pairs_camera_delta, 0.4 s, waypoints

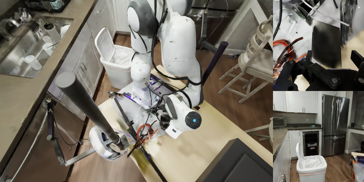R 215 209 855, -5 27 96, 99 -9 7, 88. Camera 765, 0 -49 -87

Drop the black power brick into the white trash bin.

position x=-12 y=-1 z=+26 rotation rx=+1.5 ry=+0.1 rz=-1.6 grip=-1
